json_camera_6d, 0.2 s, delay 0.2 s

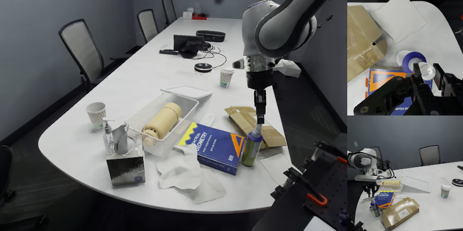R 293 10 679, 20 91 37, -33 41 -85, 24. Camera 606, 2 -82 -57
{"arm": {"position": [0.293, 0.010, 0.679], "rotation": [0.923, -0.043, -0.382, -0.331, 0.415, -0.847], "gripper": 0.024}}

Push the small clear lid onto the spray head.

{"arm": {"position": [0.294, 0.021, 0.684], "rotation": [0.885, -0.079, -0.459, -0.351, 0.536, -0.768], "gripper": 0.000}}
